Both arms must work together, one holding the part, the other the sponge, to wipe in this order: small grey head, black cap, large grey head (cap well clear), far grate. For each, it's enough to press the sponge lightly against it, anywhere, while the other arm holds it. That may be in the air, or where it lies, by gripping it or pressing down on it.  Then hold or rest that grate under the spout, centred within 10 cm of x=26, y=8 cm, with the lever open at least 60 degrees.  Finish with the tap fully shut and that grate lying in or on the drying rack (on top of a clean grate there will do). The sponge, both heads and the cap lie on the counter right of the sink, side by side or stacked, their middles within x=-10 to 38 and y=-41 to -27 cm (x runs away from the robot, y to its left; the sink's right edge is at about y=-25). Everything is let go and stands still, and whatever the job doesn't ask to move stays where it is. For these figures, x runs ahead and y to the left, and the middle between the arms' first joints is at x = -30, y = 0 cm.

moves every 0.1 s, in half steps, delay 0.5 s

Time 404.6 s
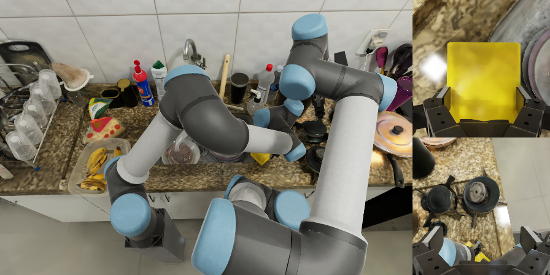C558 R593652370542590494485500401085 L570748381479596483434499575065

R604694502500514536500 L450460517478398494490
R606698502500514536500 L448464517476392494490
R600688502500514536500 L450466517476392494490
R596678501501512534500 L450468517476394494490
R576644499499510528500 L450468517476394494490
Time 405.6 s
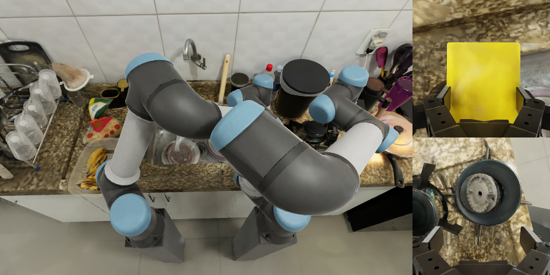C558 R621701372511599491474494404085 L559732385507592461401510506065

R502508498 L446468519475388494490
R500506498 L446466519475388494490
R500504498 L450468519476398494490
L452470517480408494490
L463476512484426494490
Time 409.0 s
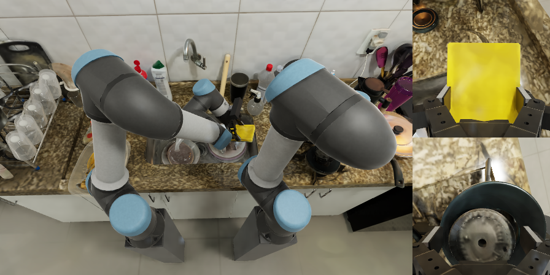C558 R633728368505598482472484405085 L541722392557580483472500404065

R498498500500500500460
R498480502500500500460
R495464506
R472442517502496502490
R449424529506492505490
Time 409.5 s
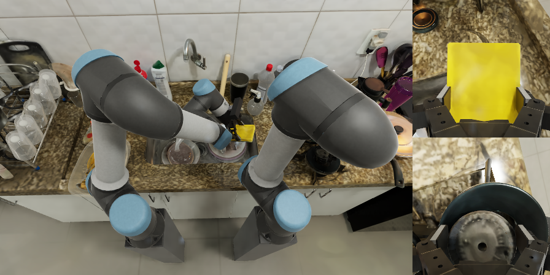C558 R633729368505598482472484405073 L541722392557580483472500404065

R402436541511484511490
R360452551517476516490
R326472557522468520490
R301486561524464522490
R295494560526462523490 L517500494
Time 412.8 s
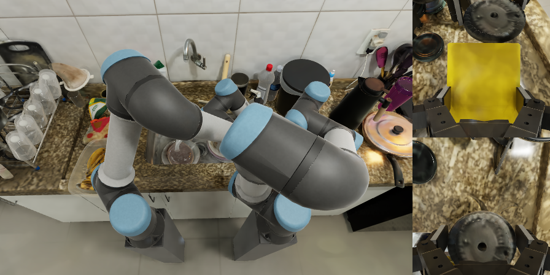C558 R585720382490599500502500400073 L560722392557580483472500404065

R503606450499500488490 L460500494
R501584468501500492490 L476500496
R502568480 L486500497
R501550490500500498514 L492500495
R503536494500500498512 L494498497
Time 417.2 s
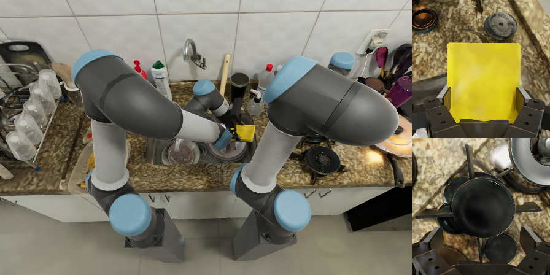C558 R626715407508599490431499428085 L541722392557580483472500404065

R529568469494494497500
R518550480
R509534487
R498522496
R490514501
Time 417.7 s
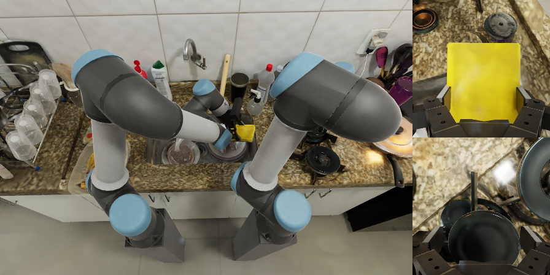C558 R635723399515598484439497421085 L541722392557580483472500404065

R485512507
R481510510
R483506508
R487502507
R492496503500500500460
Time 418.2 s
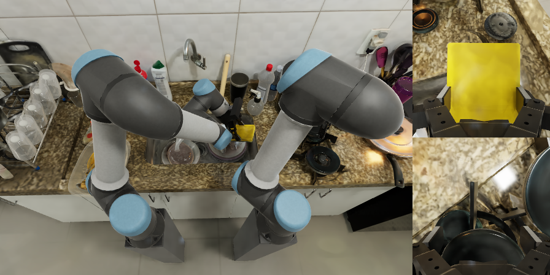C558 R638729397516597483440496420085 L541722392557580483472500404065

R494492503500500500460
R496490502500500500460
R496486502
R498488502500500500460
R500490502500500500460
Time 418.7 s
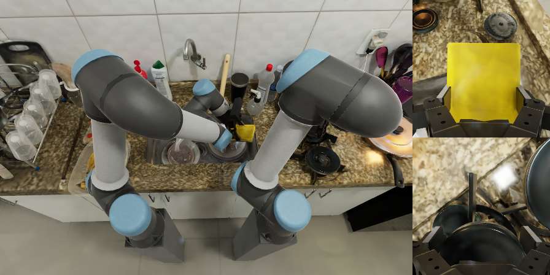C558 R635730398516597483440496420085 L541722392557580483472500404065

R500492502500500498460
R502492502
R502494502
R502494502
R502496502
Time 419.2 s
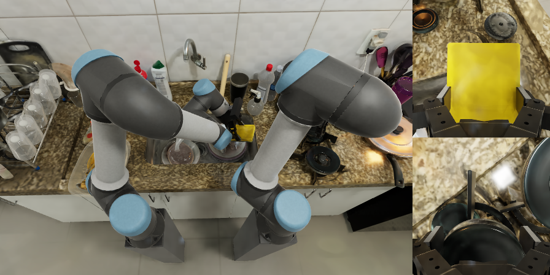C558 R635730398516597482441495420083 L541722392557580483472500404065

hold
hold
hold
hold
R496484502
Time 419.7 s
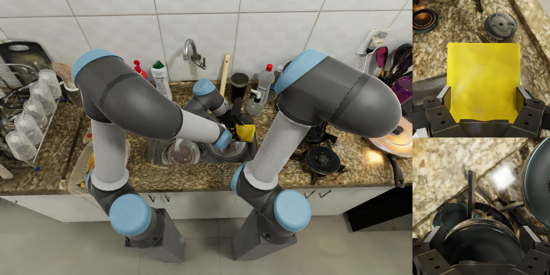C558 R635729398516597482441495420083 L541722392557580483472500404065

R491466505
R465442505500488502490
R439424506502474500490
R394432496502448500490
R358446488504426500490
R327464477504408500490
R308478471504398500490
R306486469504396498490 L515502508
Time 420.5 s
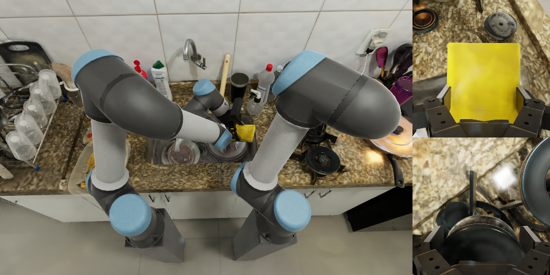C558 R634725399517597483441496419083 L541722392557580483472500404065

R310490469504398498490 L533502515
R346494473504416498490 L560504528
R382498478502436500490 L585506536
R423500484502458500490 L585504530
R453502489500476500490 L578502522
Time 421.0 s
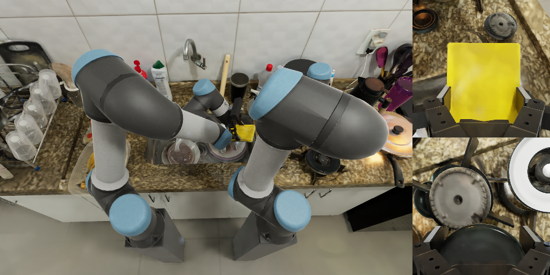C558 R613717398522597492475498403083 L541722392557580483472500404065

R475504494500486502490 L565498510
R486504495500494502490 L556496503
R492504495 L543496512
R494504495 L534498525
R496504496 L527500535
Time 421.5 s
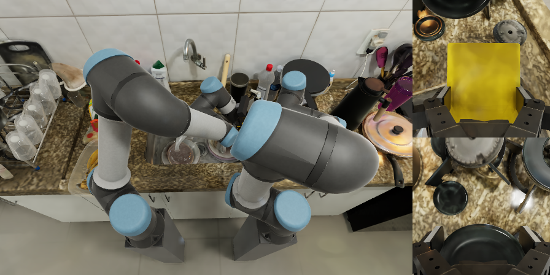C558 R592715395524597504516500401083 L549722395558580483472500404065

R498504498 L520500540
R498504498 L515500532
L512500523
L509498515
L507498509
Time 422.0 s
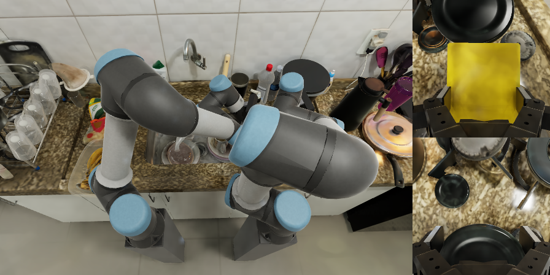C558 R590715394524597505520501402083 L557722397558580483472500404065

L505498507
L506498505
L506498505
L506498505
L491500513
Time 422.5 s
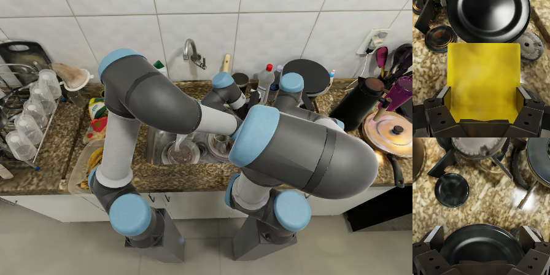C558 R590715394524597505520501402083 L558722401557580483472499404065

L476504520
R498520500498500504490 L451504505
R496538502497500508490 L429504485
R492588503494500520490 L414502457
R487632505493500529490 L404498434
R485660507493500535490 L416496436
R483676506492500539490 L431494443
R487662505493500531490 L454496461
R490642503494502525490 L472496475
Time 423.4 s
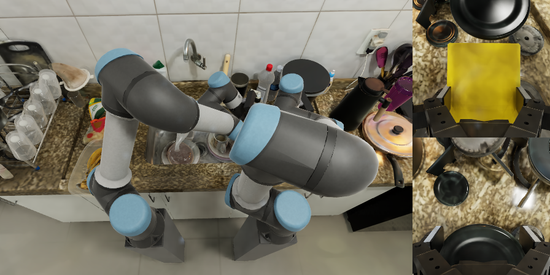C558 R589717394522597505520500402083 L554723401557580483472499404065

R494612501496502516490 L485498488
R498590500497502510490 L492498495
R500564500500500504514 L496498498
R502544500
R502528500
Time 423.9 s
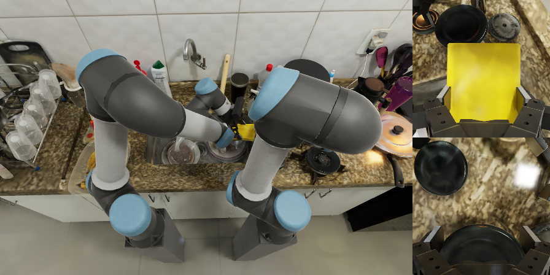C558 R587739395505600501520500402083 L542723393557580483472499404065

R502516500
R504510500
R504506498
R504504498
R502504498
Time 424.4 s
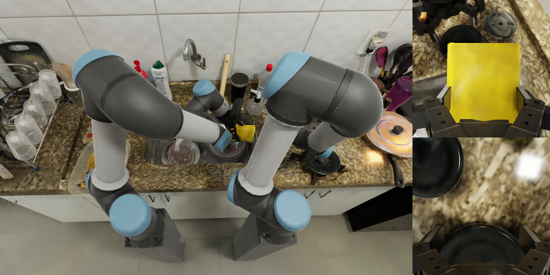C558 R586752395500600500520500402083 L541722392557580483472499404065

hold
hold
R510484501
R516468504
R528416505
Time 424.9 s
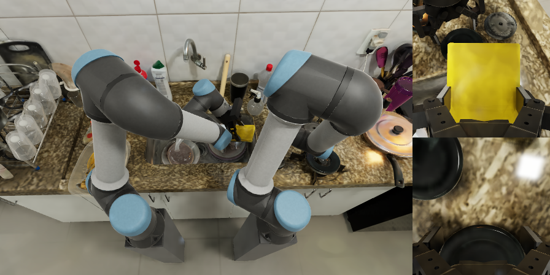C558 R586753395500600501520501402085 L541722392558580483472500404065

R537368510
R551336513498508498500
R563320516498516498500
R586338520499536494500
R606362526497554492500
R630396531495574487500
R647422534495590485500
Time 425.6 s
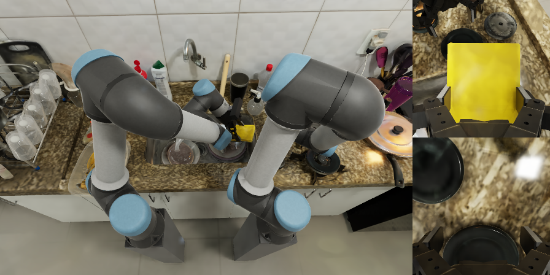C558 R589744396499600500520500402085 L541722392558580483472500404065

R653440535494598483500
R655454535494600483500
R628466529495582485500
R600474524495564489500
R565482514497542492500
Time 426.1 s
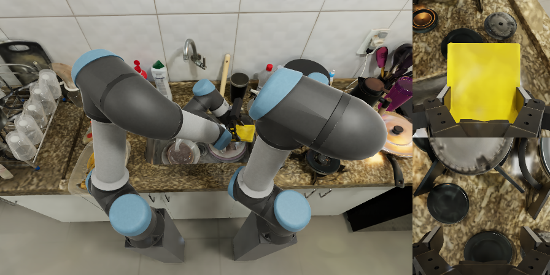C558 R604724400503600497495498400085 L541722392558580483472500404065

R539488510498524496500
R522492506500514498500
R510494503500506498500
R506494503
R502496500
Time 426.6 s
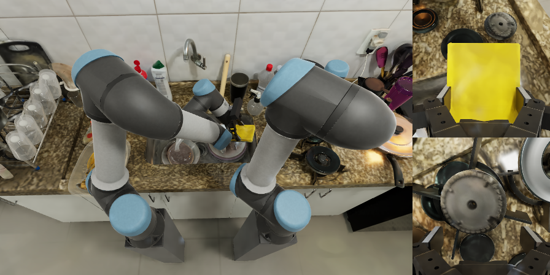C558 R622719404507599493456497411085 L541722392558580483472500404065

R502496500
hold
hold
hold
R513506493496500498500
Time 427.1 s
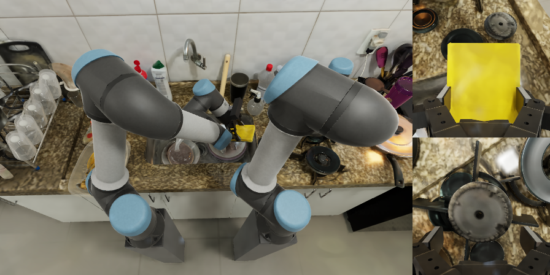C558 R626718405508599492448497414085 L541722392557580483472500404065

R528516485492500495500
R553538469487502491500
R577558455481502486500
R573572455483502488500
R560580460487502491500
R541576468490502495500
R524570476494500497500
R514552483
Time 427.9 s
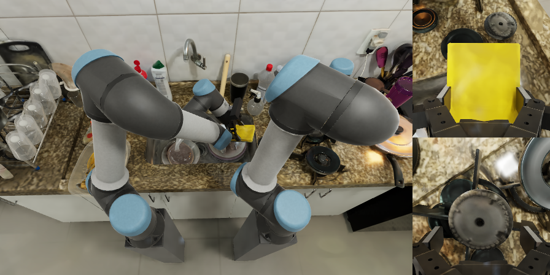C558 R629719403510599489448496415085 L541722392557580483472500404065

R507536489
R496524496
R488518503
R481514506
R477510510
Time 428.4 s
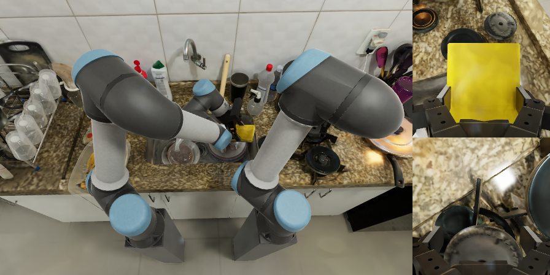C558 R638729398515597483447493416085 L541722392557580483472500404065

R479506508
R483502506
R487496505500500500460
R490492503500500500460
R492488503500500500460
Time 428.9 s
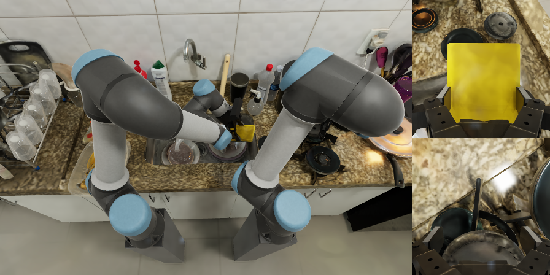C558 R638733398515597482447493415085 L541722392557580483472500404065

R492486503
R494484503500500500460
R494484503500500500460
R496486504500500500460
R498488504
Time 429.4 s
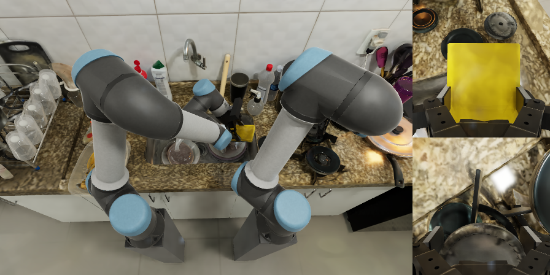C558 R636733399515597482447493416083 L541722392557580483472500404065

R498490504
R498490504
R498492504
R498492504
R500494504
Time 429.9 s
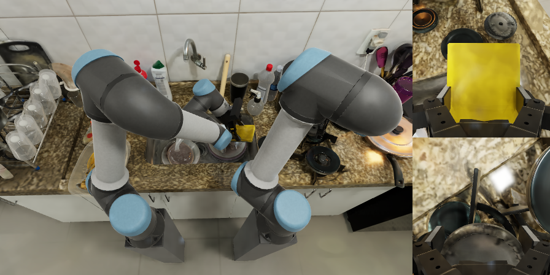C558 R635732398515597481447492416081 L541722392557580483472500404065

R500496502
hold
hold
hold
hold
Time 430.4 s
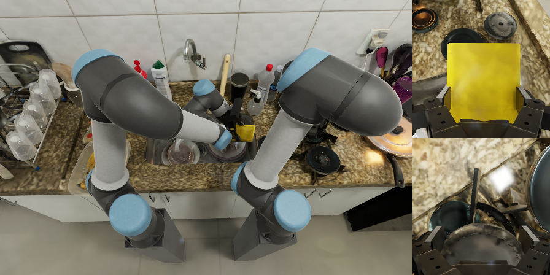C558 R635731399515597481447492416081 L541722392557580483472500404065

R498486504
R493468505
R483444506502490500490
R475426506502480500490
R460430496506454499490 L518500504
R449442485506430497490 L536500505
R438458474508412497490 L585502510
R433470467509398495490 L631502515
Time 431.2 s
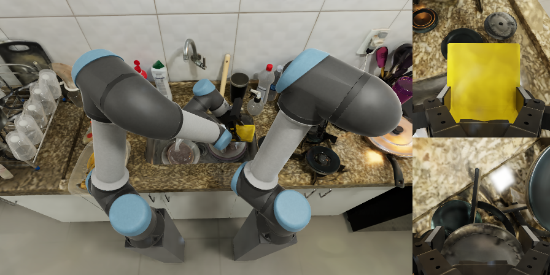C558 R634728399515597482447492415081 L541722392557580483472500404065

R435478466508402497490 L673502519
R439482468508410497490 L701502522500500498490
R452488475506428497490 L699502521
R464492480504446498490 L687502520
R477496486502466498490 L649502513
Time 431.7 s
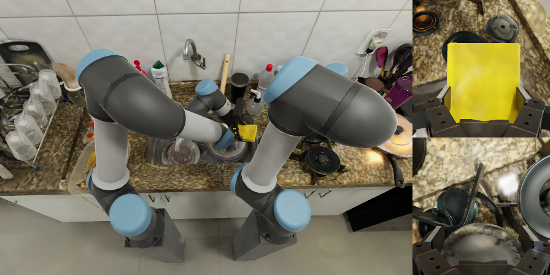C558 R629720398520597489470495405081 L545722392557580483472500404065

R485500490502480500490 L618500505
R493502493500490500490 L589496499
R496502496 L569494495
R498502496 L550494507
R498502496 L538496520
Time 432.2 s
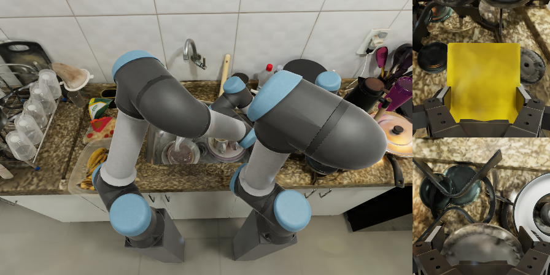C558 R621717394523597502513499401081 L572723396558580483472500404065

R498504498 L527498531
R500502498 L521500536
L515500530
L510500521
L507498513
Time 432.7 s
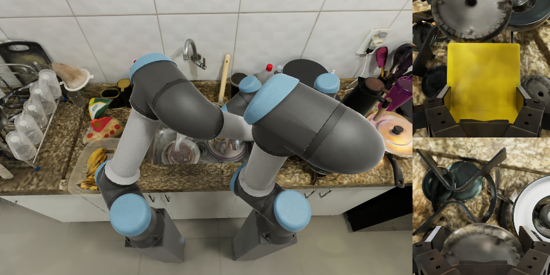C558 R620716394524597504519500402081 L585722396558580483472500404065

L503498506
L502498504
hold
hold
hold
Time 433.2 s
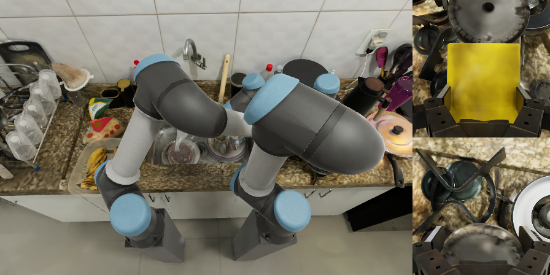C558 R620716393523597504519500402081 L588722400558580483472500404065

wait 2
L487502507
L477506514
R484512500500500502490 L439508510
R470522503499500506490 L405508503
R435550504499500514490 L367504485
R403572507496500520490 L336500468
R371598508495500526490 L317498456
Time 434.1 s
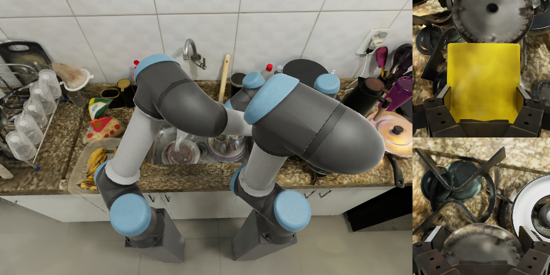C558 R620717393523597504519499402081 L588722401558580483472500404065

R344616509495500532490 L306496449
R344622509495500532490 L312496448
R351620508495500530490 L322496449
R383608505496500524490 L359496458
R415596502496500518490 L393498467
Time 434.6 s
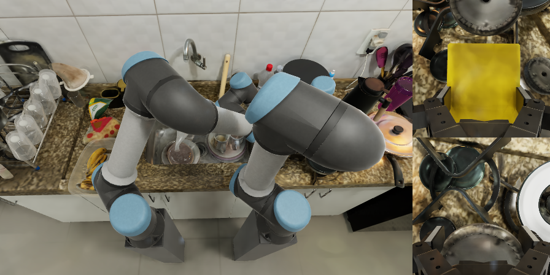C558 R613722394519598503519500402081 L574723401558580483472500404065

R446580501497498510490 L432498477
R470568499499498506490 L459498486
R484550500500498502514 L479500492
R492536499 L488500495
R494522499 L492500495
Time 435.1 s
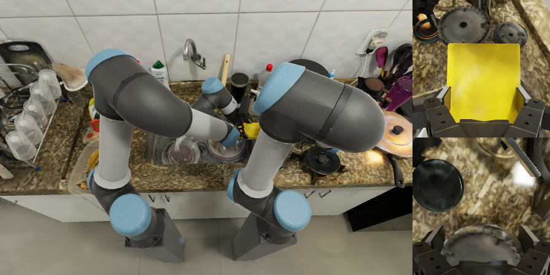C558 R592739395503600501519500402081 L548722394558580483472500404065

R496512500 L494500497
R498506500 L496500498
hold
hold
hold
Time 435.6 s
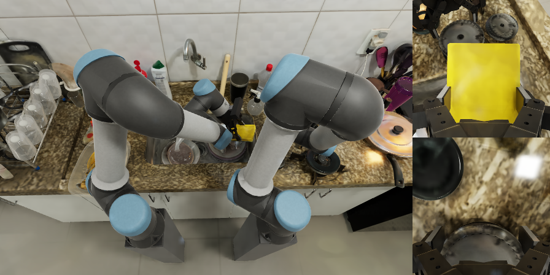C558 R587749395500600500520500402082 L542722392558580483472500404065

R506484501
R516468504500498500500
R530424503500474500500
R546384506500450500500
R560356506500424500500
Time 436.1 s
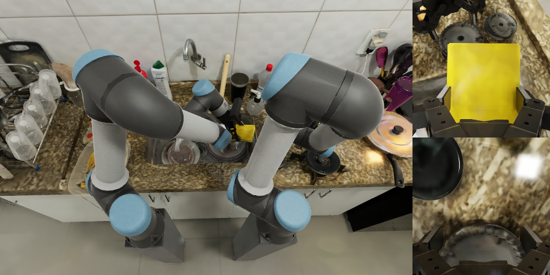C558 R587750395500600500520500402085 L541722392558580483472500404065

R572340505500404500500
R588358505496386502491
R602382504494374501491
R614412503490362501483
R624434504488356501484
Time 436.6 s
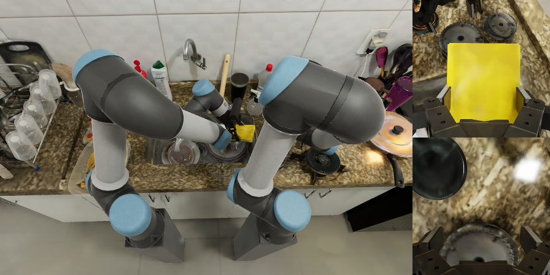C558 R589743395500600499529499404085 L541722392558580483472500404065

R626450502488356501484
R626460502486358501485
R628466502486358503484
R630468503486356503485
R630470503486356503485
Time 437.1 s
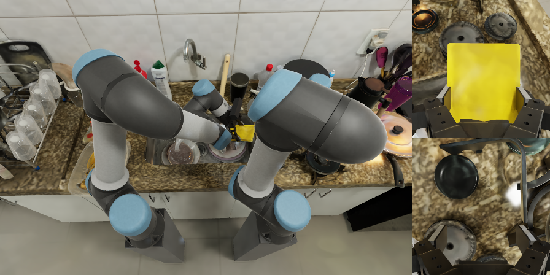C558 R602725396500600496578498437076 L541722392558580483472500404065

R628470502486358503485
R614474501486374501488
R602476502488390501488
R578482500490416499494
R558486500494438499495
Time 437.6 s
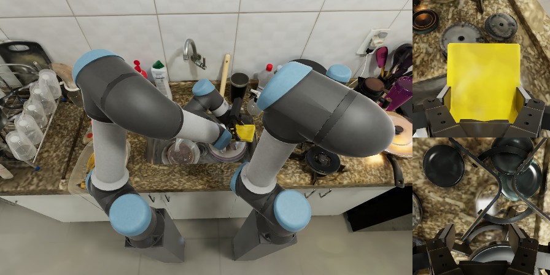C558 R622718397504599491599497515053 L541722392558580483472500404065

R538490500496462500500
R524492500498478500500
R516494500498490500500
R512494499
R508494499
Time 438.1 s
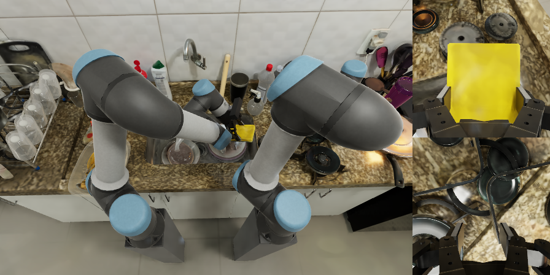C558 R636716397509599489576500565041 L541722392558580483472500404065

R508496499
R506496499
R504498500
hold
hold
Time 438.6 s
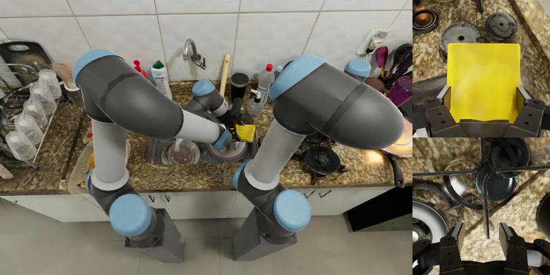C558 R639715397511599489567501574040 L541722392558580483472500404065

hold
hold
R500518500500498500496
R504536502500496502500
R508570503498492502488
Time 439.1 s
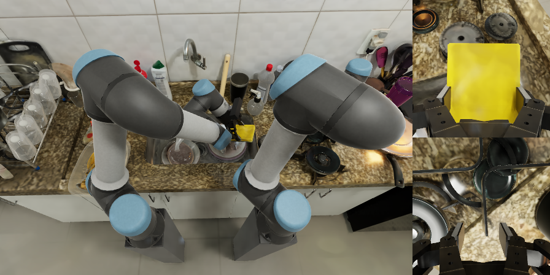C558 R640714397511599488567501574040 L541722392558580483472500404065

R512598501498490504488
R512608497498490504489
R513608493498492504489
R511592491
R507578491
R505554492
R501534494
